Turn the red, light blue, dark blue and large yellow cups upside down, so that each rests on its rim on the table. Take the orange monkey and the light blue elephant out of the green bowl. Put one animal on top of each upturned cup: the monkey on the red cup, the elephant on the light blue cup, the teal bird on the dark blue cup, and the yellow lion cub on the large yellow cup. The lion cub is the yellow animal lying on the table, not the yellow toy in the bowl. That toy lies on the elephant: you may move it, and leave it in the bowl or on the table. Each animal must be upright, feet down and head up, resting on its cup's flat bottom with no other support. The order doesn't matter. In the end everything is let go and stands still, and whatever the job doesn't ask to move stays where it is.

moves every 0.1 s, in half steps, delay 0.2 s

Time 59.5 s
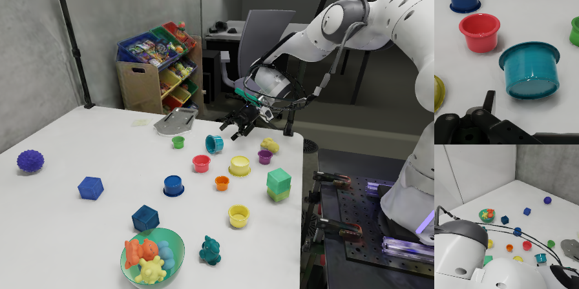C534 R505653490427552456448500586088e593538441

R503518497
R506514497
R506506500
hold
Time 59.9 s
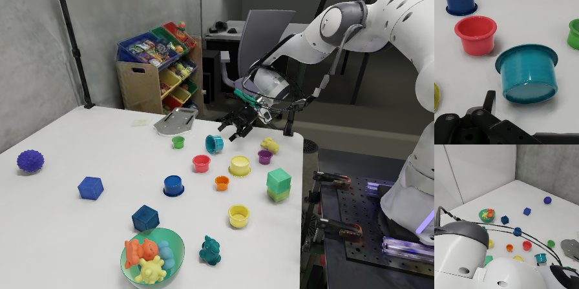C534 R503655490426550456449500586088e593539441

R500496500
R500496500
hold
hold
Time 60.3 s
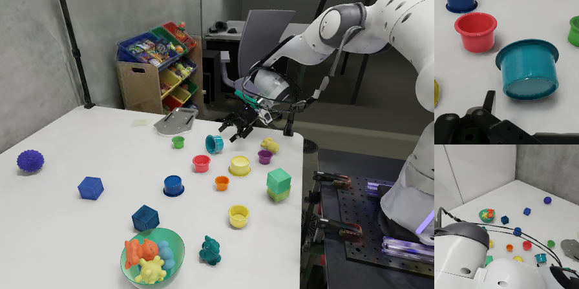C534 R504655490426550456449499586088e592540441

hold
hold
hold
hold
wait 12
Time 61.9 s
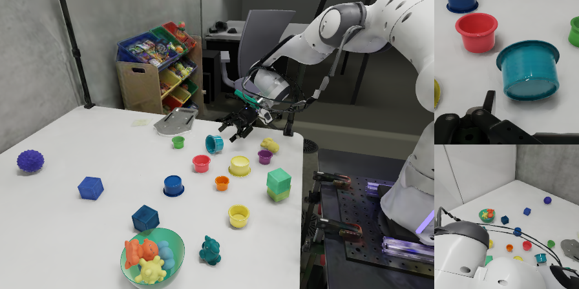C534 R504655490426551456449500586088e592539441

hold
R481512485499492501500
R462524470497486500500
R445538461497486500500
R436552461500490500500
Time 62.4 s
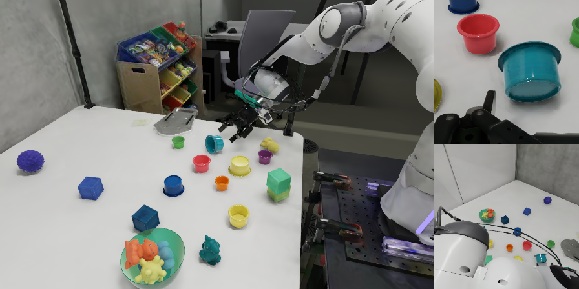C534 R503654488426550454447500585088e591540441

R444554472501492499500
R457548486
R473538503
R484528515
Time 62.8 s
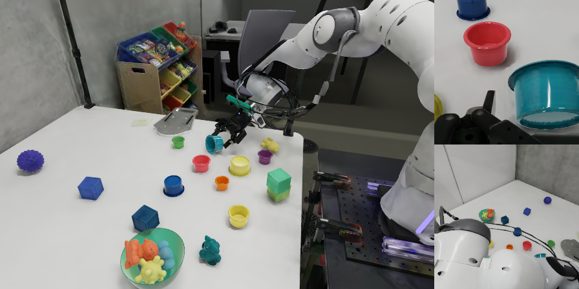C534 R496658481429549450443502582088e588542440

R489522518503502500460
R492520518503502500460
R492520515503502500460
R492522515503502500460
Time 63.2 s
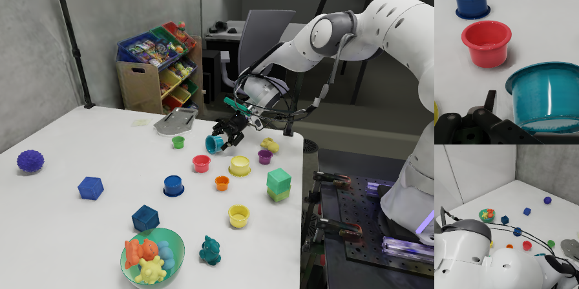C534 R494659480429549449442502582081e586545439

R492520512503502500460
R495520510503502500460
R498520510503500500460
R501520507
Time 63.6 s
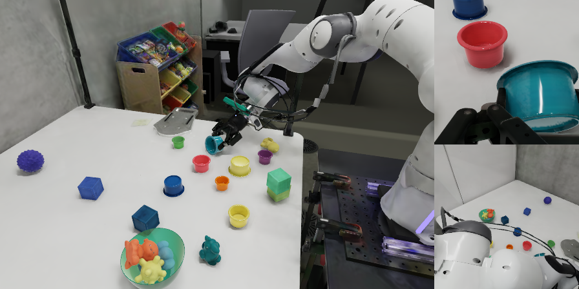C534 R493659481429549450443502582068e586546439

R503520506
R503520503
R503520503
R504494502503500497490
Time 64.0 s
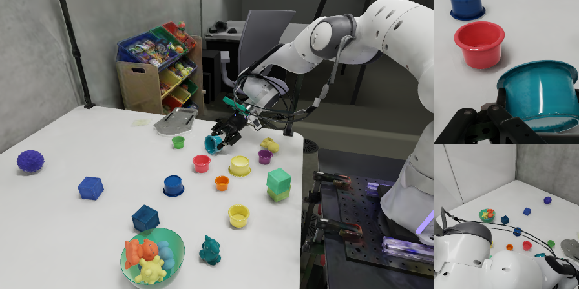C534 R493659482428548450443501582068e586546439

R504466502504500496490
R503438503516500482490
R504408502528498469490
R502396493544496451490
R505394482555494436490
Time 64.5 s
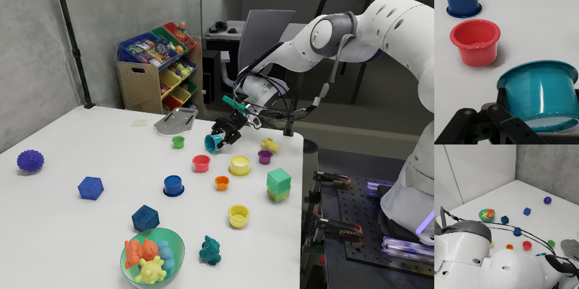C534 R493658484429552452444500583068e585543438

R512414475562492426490
R521434473565494423490
R528456474565494423490
R535474482564496425490
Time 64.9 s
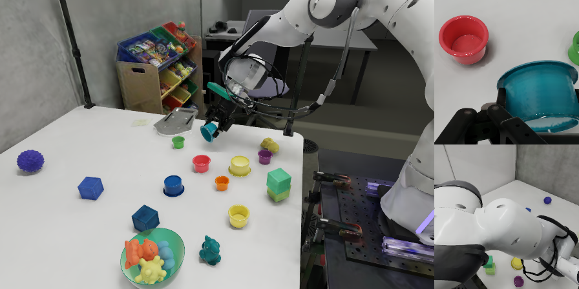C534 R488646485454584472440494580068e573521427

R534482490562496426490
R531486498562496426490
R527492505561496427490
R521502511561496427490
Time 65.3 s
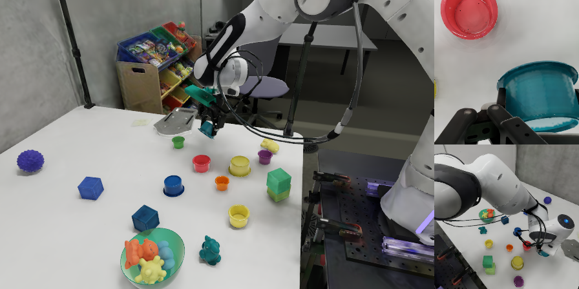C534 R489644483487599498435493576068e559513409

R519534515560496423490
R512558525560496423490
R507574531552496436490
R500584535543496449490
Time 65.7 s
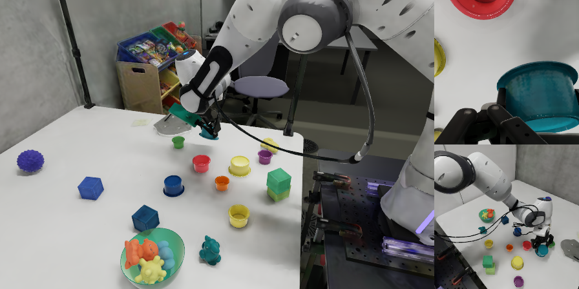C534 R491646480524593527431497572068e545521391

R501580537527496467490
R501570537515498481490
R500544535507500490490
R499524531503502494490
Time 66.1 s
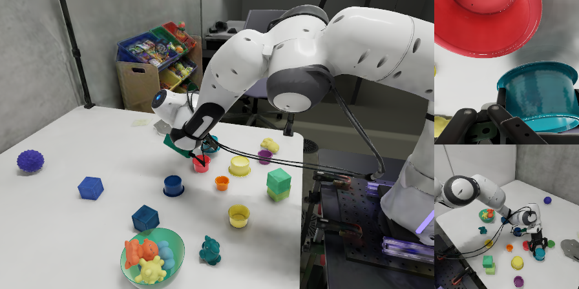C534 R492660480544578545429500570068e539543384

R500502527
R501498518
R505498514
R507498510
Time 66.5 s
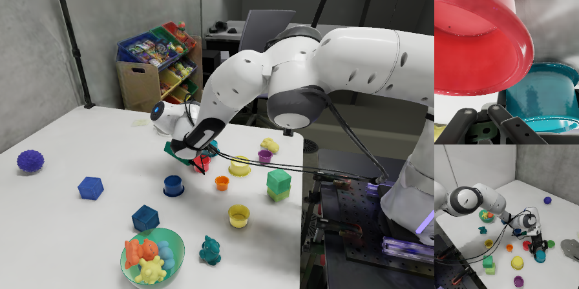C534 R491665483546575548428499570067e539552386

R508498509
R508498509
R510498507496502498521
R507498505496500498521
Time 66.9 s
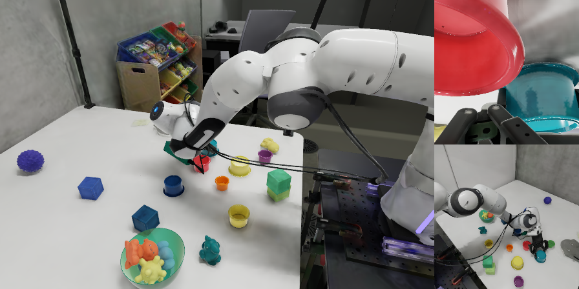C534 R491665483546575548429499570067e540553387

R504498502496500498521
R500498497497498500515
R495496494497498500507
R496498493
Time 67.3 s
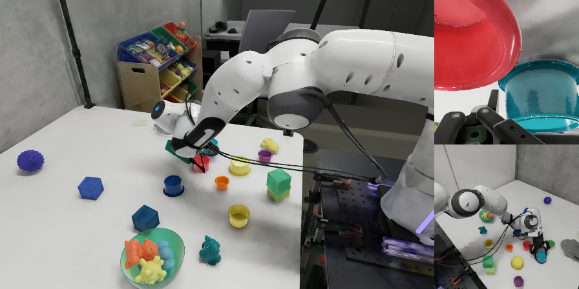C534 R493665485547574547430499571085e540553388

R497498494
R500498494
R500498494
R500498494
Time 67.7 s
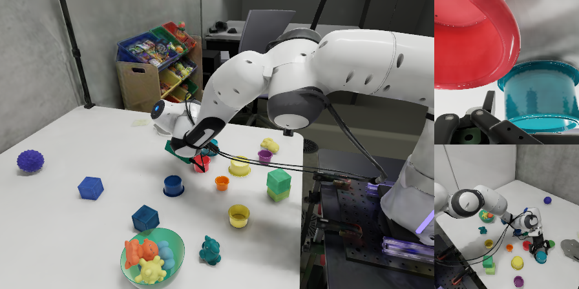C534 R492665485547575547429500570088e540553388

R500498497
R500496497
R492470488
R484446480
R473404459500498500500
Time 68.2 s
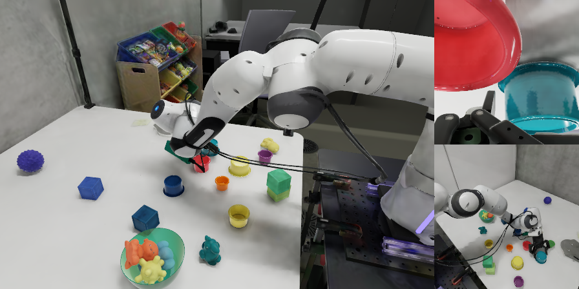C534 R492665484547575547429500570088e540553388

R471372439500494497500
R475372408502486496500
R485384383505480493500
R491426358506474492500
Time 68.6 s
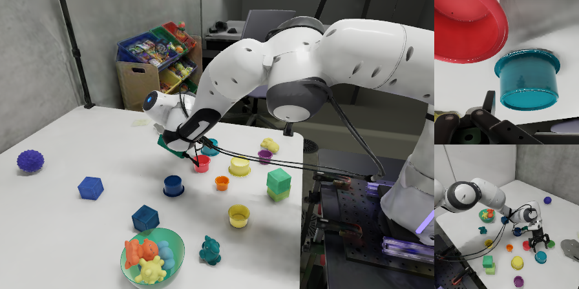C534 R485654479544576548427499568088e539545383

R493460345509470492500e506402374
R500508364510470493500e507444393
R504542387512472495500
R516554447510482499500
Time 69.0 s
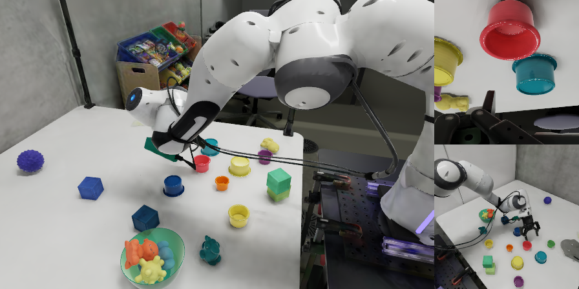C534 R479643457540574554419502558088e537532366

R524554500508490503500
R520534533507496505500
R511516541507498505500
R501506534507500505500
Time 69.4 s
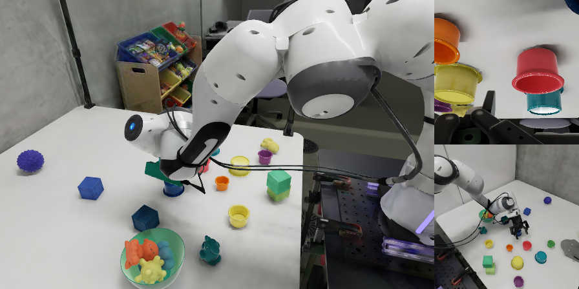C534 R481651445537572559413504550088e538531357

R495500524507498505500
R492500518507498505500
R491500517507498505500
R494502514507500505500
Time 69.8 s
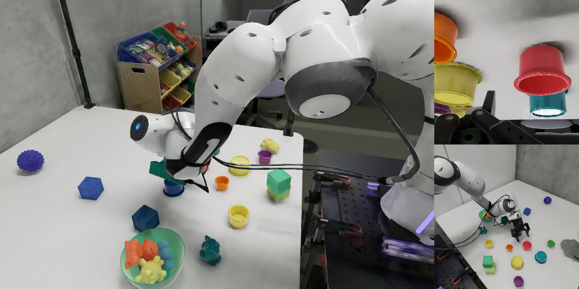C534 R482651447537572559414504550088e538531358

R497504511
R500504508
R501504504
hold
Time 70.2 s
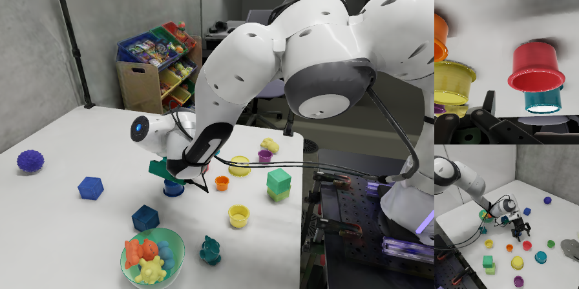C534 R481651449536571561413501550088e538531358

hold
hold
hold
hold
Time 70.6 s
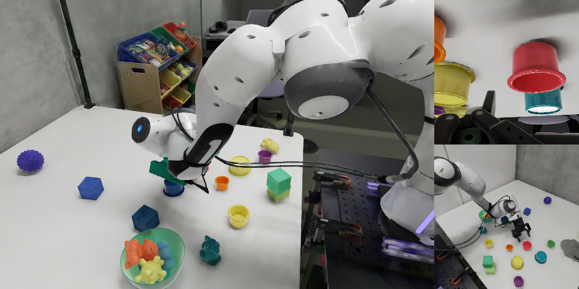C534 R482652449535571561413500550088e537532358

R505516514
R513532529
R518546540
R522554548500498500500
R515546540
R507536529
R499520514
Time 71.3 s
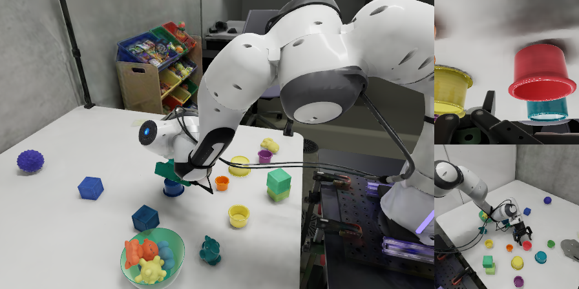C534 R485658455535571562413500550088e537535361

R493510504
R492504500
R493502498
R494502500497500500460
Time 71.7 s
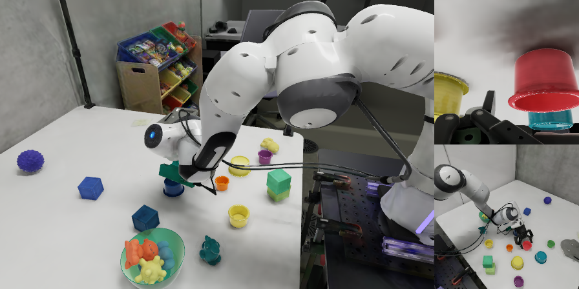C534 R486661457535570562413500549088e537538362

R497502500497500500460
R497502500499500499460
R499502501499500499460
R500502500499500499460
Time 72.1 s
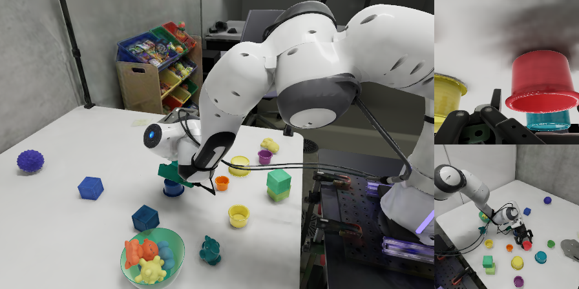C534 R485661457535571562413500549073e537538363

R503502500499500499460
R503502500499500499460
R503502497
hold
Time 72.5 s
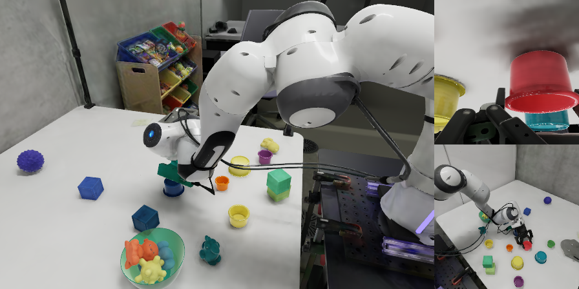C534 R485661457534571562413499549069e537538363

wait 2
R503474497497500497490
R503446497496498498490
R504440496472494502490
R507436493449490506490
R512450489423486511490
R512462486406484516490
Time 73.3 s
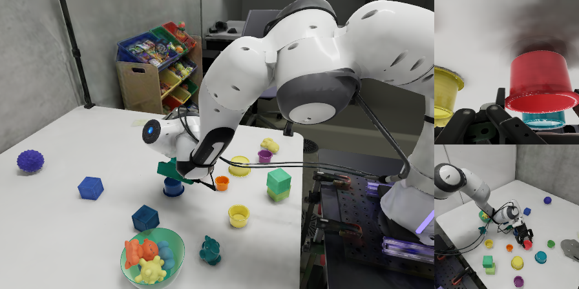C534 R484658457534573559411504546069e537535366

R512472483399480523490
R509478481397478527490
R511486474400476530490
R507492466404474532490
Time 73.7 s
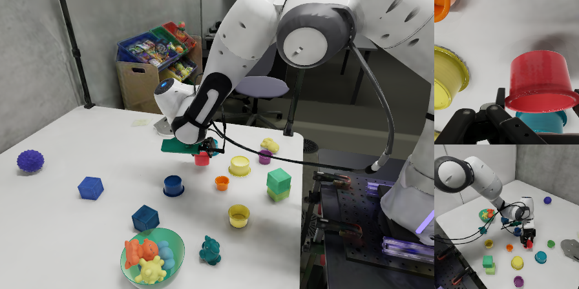C534 R486655458526594524407518534069e544521386

R501500463407474535490
R497504465408474536490
R491520470418476535490
R487536477427480532490
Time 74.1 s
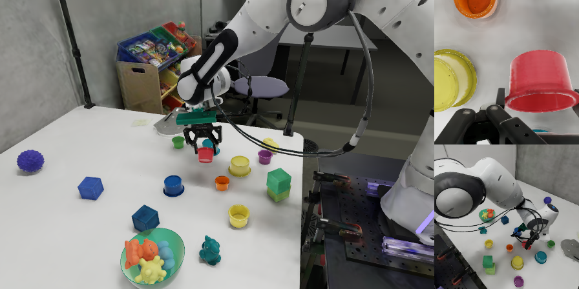C534 R489652456511597476402515512069e556519410

R482564478451488521490
R478584479471494513490
R475582476487496504490
R476568471494498500490
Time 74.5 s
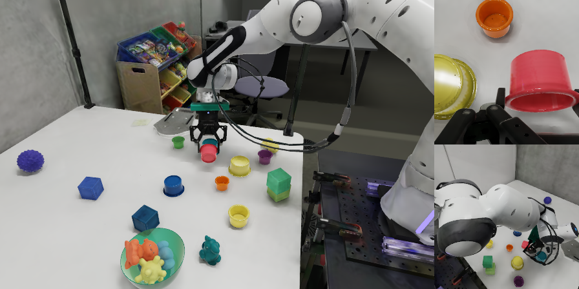C534 R491654456501584446400501500069e564532423

R478544474
R485526478
R488514481
R494512481
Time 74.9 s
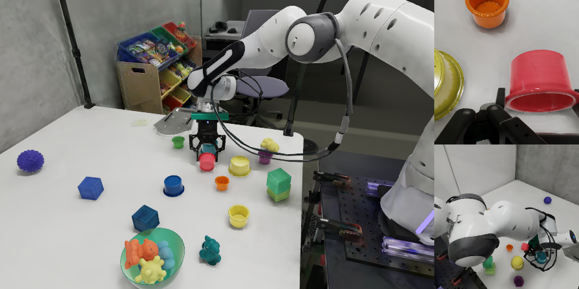C534 R489662455499582443400498499069e563542425

R495512480499500496519
R498516477497500494519
R498516480499500496519
R499514487500500494513
